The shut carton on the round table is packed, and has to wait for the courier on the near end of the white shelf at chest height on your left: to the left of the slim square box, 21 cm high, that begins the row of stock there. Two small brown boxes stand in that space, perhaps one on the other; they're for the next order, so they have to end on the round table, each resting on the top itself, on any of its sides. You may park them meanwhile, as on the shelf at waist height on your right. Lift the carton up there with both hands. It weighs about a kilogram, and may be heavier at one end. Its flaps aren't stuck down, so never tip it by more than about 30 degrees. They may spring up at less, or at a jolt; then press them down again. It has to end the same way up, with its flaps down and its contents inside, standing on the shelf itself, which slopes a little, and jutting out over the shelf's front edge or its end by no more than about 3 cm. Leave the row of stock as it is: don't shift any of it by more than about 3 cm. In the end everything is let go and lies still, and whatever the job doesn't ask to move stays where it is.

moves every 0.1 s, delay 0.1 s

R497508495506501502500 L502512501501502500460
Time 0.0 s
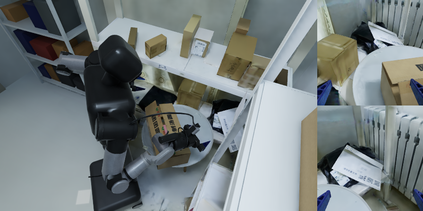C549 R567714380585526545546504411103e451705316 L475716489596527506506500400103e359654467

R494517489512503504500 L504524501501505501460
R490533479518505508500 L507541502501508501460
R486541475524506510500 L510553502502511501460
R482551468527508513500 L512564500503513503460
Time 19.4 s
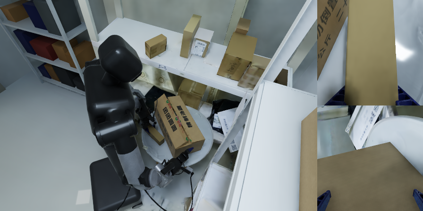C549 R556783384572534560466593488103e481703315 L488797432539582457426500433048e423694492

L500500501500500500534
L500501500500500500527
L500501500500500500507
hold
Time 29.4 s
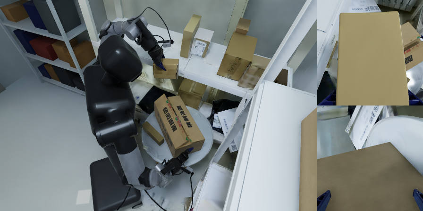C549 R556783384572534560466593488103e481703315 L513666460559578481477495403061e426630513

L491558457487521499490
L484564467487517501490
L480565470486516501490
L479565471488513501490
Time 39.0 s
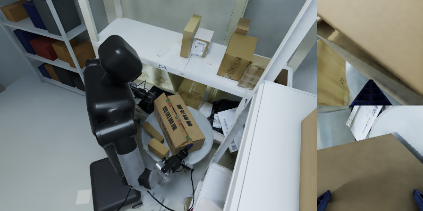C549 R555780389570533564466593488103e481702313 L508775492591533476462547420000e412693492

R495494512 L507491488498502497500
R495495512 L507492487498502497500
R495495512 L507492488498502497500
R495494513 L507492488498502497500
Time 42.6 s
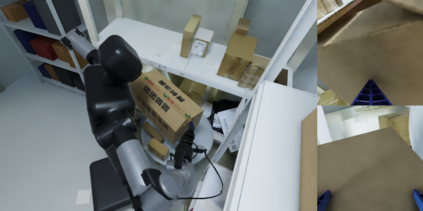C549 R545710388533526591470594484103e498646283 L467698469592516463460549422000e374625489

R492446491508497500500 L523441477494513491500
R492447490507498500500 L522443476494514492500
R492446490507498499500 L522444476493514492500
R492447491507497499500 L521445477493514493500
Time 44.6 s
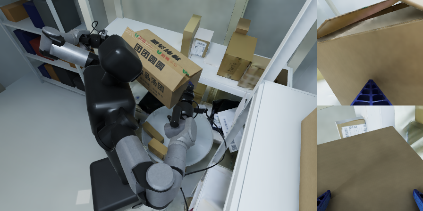C549 R536658420524520595470595488103e505635289 L451639493598503482482546413000e363609447

R465476556503490497500 L474492519501490502500
R463476557503490497500 L474491520502490502500e497506483
R462475557504489497500 L475491520502490502500e497507485
R462476557504489498500 L476490521502490502500
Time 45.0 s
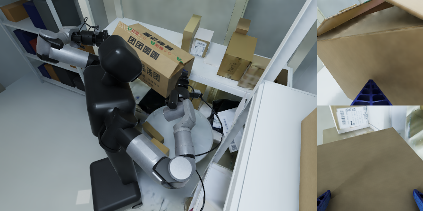C549 R530654441517520596473595485103e520648306 L438637506600509503498548412000e364609440

R461478557504490498500 L477490520501490503500
R460478557503490498500 L478491520501490503500
R459478556503489498500e516500563 L479492520501490503500e500502494
R459478556503489498500 L480492520501491503500e499502495
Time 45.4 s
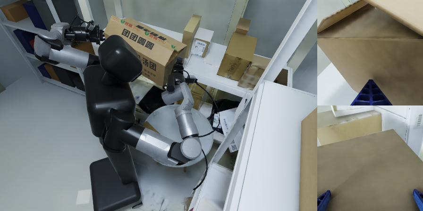C549 R524651460512521597476595483103e528654327 L427635517597514521512549414000e365608437

R460478556503490499500 L483490520501492503500
R460479556503490499500 L485491521500491503500
R464478556503490498500 L492491523500493503500
R467478556503491499500 L497491524500494502500
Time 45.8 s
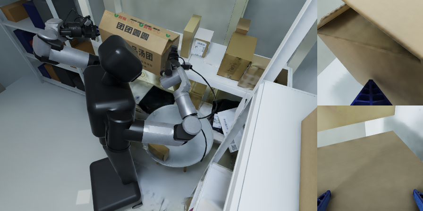C549 R517646485505521598479596480103e529650352 L414632531588520542527552419000e366606437

R475479555503492499500e487491554 L507491524500497501500
R479481554503492499500e484490551 L513492525499499500500
R487482548504495500500 L523491522499502499500
R490483543503496500500 L528492520500503498500
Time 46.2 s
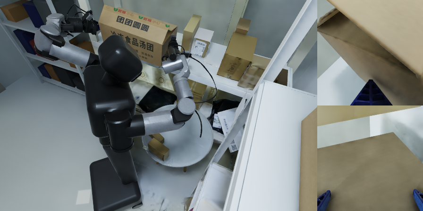C549 R519643505503521598482596480103e525645370 L414630545583522551534552422000e367604443

R491488534503496500500 L530496514500505498500
R490491528503496500500 L530498509500506498500
R486500523502496501500 L527505505500506498500
R483504520502496500500 L525510502500506498500
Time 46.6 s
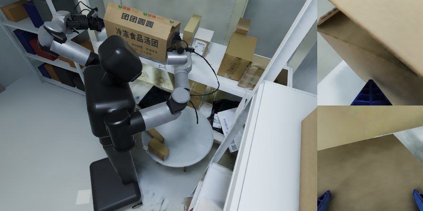C549 R525644514504521598482596480103e521643379 L419631552583521551535552422000e367603450

R479509516502496500500 L521515499499505498500
R478512512502496501500 L520517496499505498500
R477510510502495501500 L519515494499505498500
R476508509501495500500e495501506 L519513492499505498500
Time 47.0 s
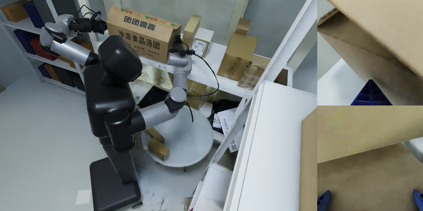C549 R527651517504521598482596480103e518646383 L421637556583521552535553422000e366606453

R475504509501496500500e496497505 L518509492499505498500
R476501508502496500500 L518508491499506498500
R481500505501496500500 L514506492499505499500
R485501504500497500500 L509504494499503500500
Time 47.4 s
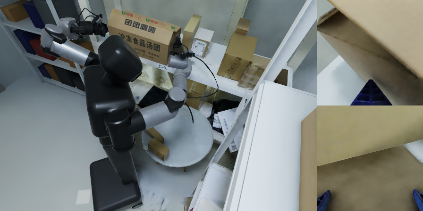C549 R527654518504520598483597481103e517647383 L421641556583521552536552423000e365608454

R491501503499499500500 L503504497499501501500
R498502501499500500500e500494501 L498505500499499501500
R502502499 L494504502
R506502497 L490501504
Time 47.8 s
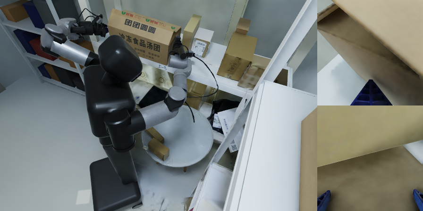C549 R528654518504521598483596480103e517646383 L421642556582522553536552422000e365608454

R505501498 L492499503
R502501499 L497500501
hold
hold
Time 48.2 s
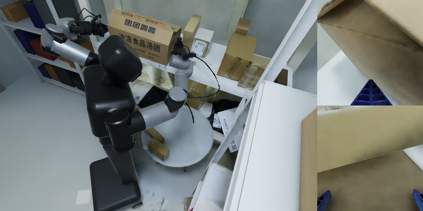C549 R529655518504521598483596480103e519646382 L418642557582522553536552422000e364608453

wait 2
R499498494 L495493494501498499500
R498495488500500499500 L490487489502496497500
R497492478499500497500 L484480483503494495500
R494490471499499496500 L482477479503494494500
R492486460498499494500 L484480483503495496500
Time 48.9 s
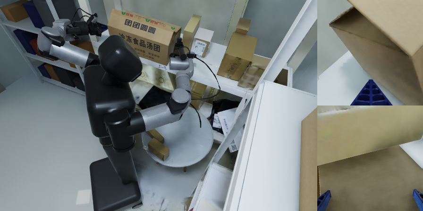C549 R529652509505522597484597479103e524642372 L412635551579515559545552427000e364608445

R490484452498500495500 L489485487502496497500
R487478450498499494500 L495492493501498498500
R485475451498499495500 L500498498
R484465467499499496500e504487474
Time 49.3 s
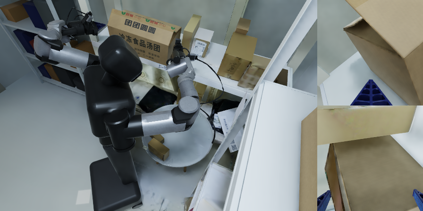C549 R525643488507525597491597476103e529635357 L409631548577512562549552430000e364608438

R482460483500499497500e499485491
R479448502
R477440514502500499500
R476439521
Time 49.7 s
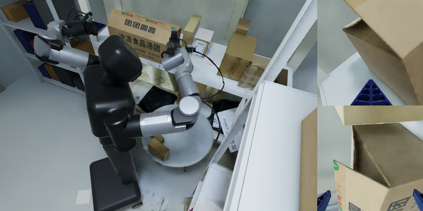C549 R517623487507525597494597476103e527626356 L409631547577512562549552430000e364608438

R479444522502500499500
R485458528e483486537
R489472533e481496541
R495489535
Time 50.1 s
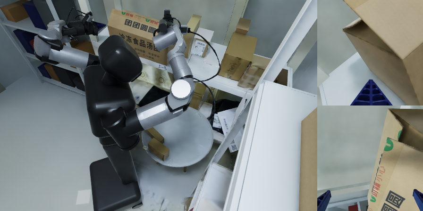C549 R511607497507523597495597477103e522618368 L409631547577512562548552430000e364608438

R499496533
R504505525
R505509518
R506511515e495512513
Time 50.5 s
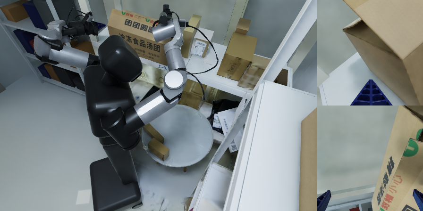C549 R510607509507523597495597478103e515619380 L409631547577512562549552430000e364608438

R504513514e495513513
R505513512
R504514511
R503516510
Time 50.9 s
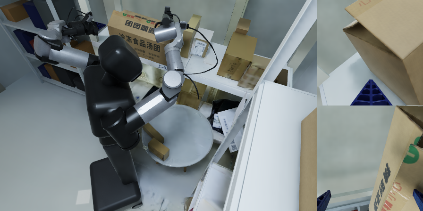C549 R512612514507523597494597478103e513623384 L409631547577512562549552430000e364608438

R502518508
R502518506
R501519505
R499514503
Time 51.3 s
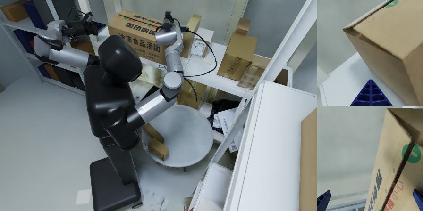C549 R513619517508522597494597478103e513626386 L409631547577512562549552430000e364608438

R498508502
R499505501
R499505501
R499499500
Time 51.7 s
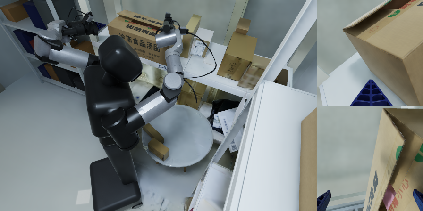C549 R513620517508522597494597478103e514627386 L409631547577512562549552430000e364608438

R499493499
R499491498
R499491498
R500493498
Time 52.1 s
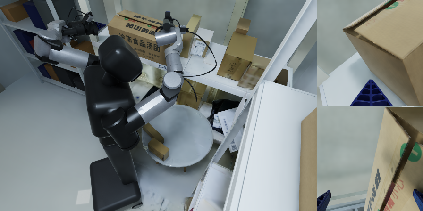C549 R513618517507523597494597477103e513626386 L409631547577512562549552430000e364608438

R500493498
R500494498
R500494498
R500495498
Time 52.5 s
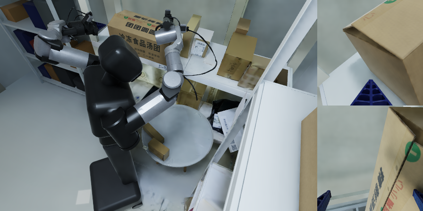C549 R513616516507523597494597477103e513624386 L409631547577512562549552430000e364608438

R500495498
R500496498e501494497
R499496499
R500497499
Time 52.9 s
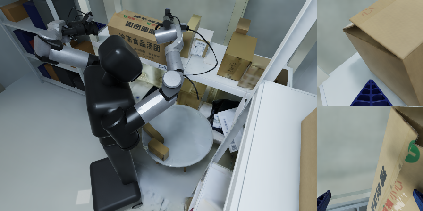C549 R513614515507523597495597477103e513623385 L409631547577512562549552430000e364608438

R500498499
R500498499
R499498499
R499497499
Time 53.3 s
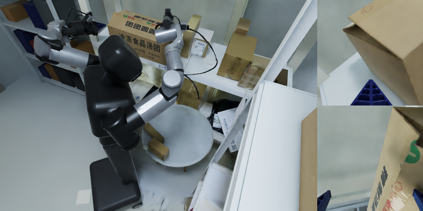C549 R512613515508523597495597478103e513622385 L409631547577512562549552430000e364608438

R500497498
R500497498
R500497499
R499497499
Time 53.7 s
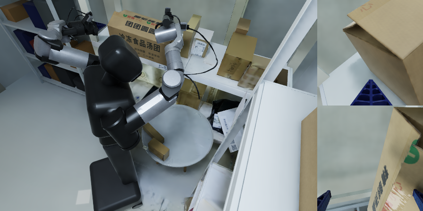C549 R512613515508523597495597477103e513622384 L409631547577512562549552430000e364608438

R499497498
R499497498
R500497499
R500497499
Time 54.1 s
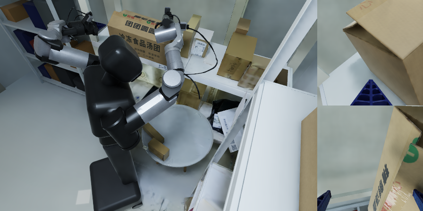C549 R512612514507523597494597477103e513622384 L409631547577512562549552430000e364608438

R500497498
R500497498
R499496498
R499496498
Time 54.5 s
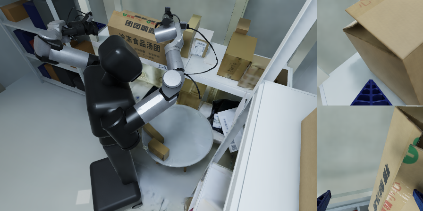C549 R512611513508523597494597477103e514621384 L409631547577512562549552430000e364608438

R499497498
R500498499
R500497499
R500498499
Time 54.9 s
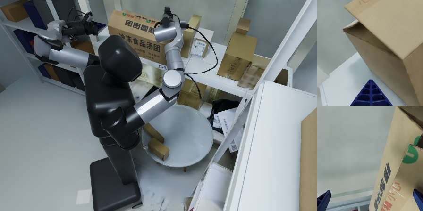C549 R512611513507523597494597477103e514621383 L409631547577512562549552430000e364608438

hold
hold
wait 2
R502498489
R504497477499500500500
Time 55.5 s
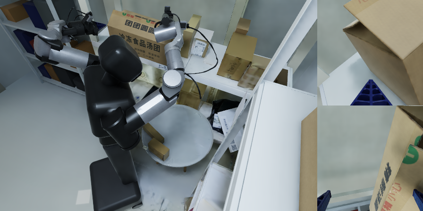C549 R512610512507523597494597478103e515621382 L409631547577512562549552430000e364608438

R507496462498500500500
R507495452497499501500
R508494450497499500500e519505465
R507495453497500500500e515507468
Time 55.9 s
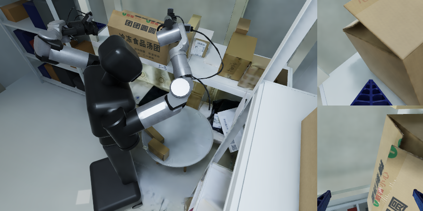C549 R516608493507527596494596473103e522620368 L409631547577512562549552430000e364608438

R504495464
R503496474499499500500
R500500488
R501499497
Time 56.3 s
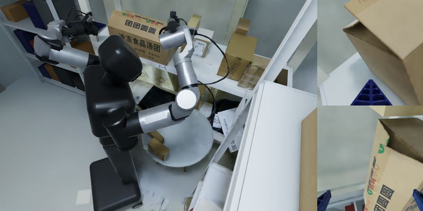C549 R518606482507529595494596472103e526621360 L409631547577512562549552430000e364608438

hold
hold
L492496491499502500540
L484493482498504499540
L473490474496505499540
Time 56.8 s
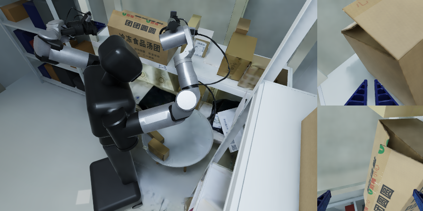C549 R518606481507529595494596471103e526621359 L407630543580512559546551427031e364608437

L469488468495507498540
L472489475497505499540
L479493482498503500540
L489497491498502500526
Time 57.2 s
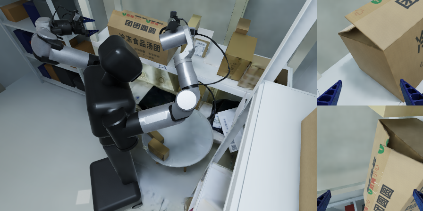C549 R518606481507529595494596471103e526621359 L398626533585513552541546421084e365608436

L496500498499500500511
L500501500
hold
hold
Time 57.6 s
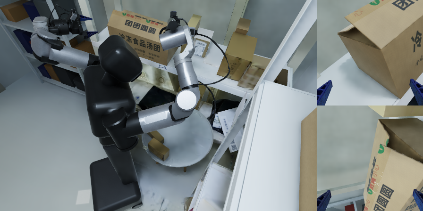C549 R518606481507529595494596471103e526621359 L396625532585513551540545421103e365608436

hold
hold
hold
hold
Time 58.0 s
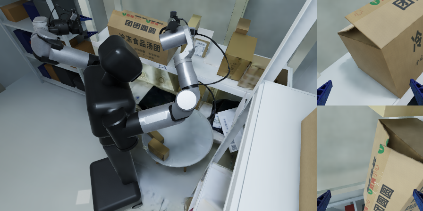C549 R518606481507529595494596471103e526621359 L396625532585514551541545421103e365608436

hold
hold
hold
hold
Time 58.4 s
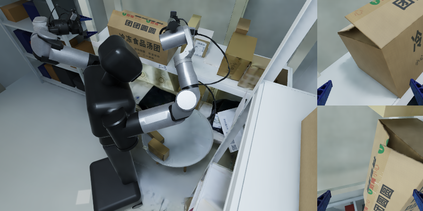C549 R518606481507529595494596471103e526621359 L396625532585514551541545421103e365608436

hold
hold
hold
hold
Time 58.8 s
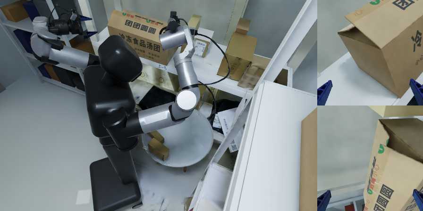C549 R518606481507529595494596471103e526621359 L396625532585514551541545421103e365608436

done
